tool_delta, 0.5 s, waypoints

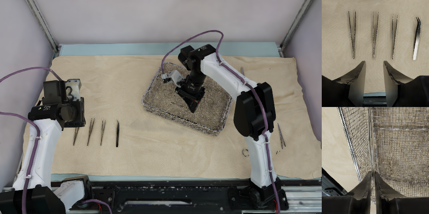R 112 834 494, -25 95 -17, 45 27 85, 4. L -301 794 421, 1 84 54, 100 -2 1, 25. Camera 934, -1 86 52, 100 1 0

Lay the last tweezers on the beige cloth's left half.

R499501486500501499496 L500500500499499500501
